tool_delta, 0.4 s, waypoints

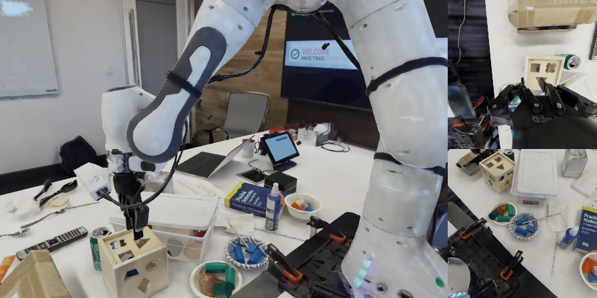R -207 415 566, 1 100 -2, -63 2 78, 44. Camera 632, 1 33 94, 100 -3 0

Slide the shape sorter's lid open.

R506505521498499501501
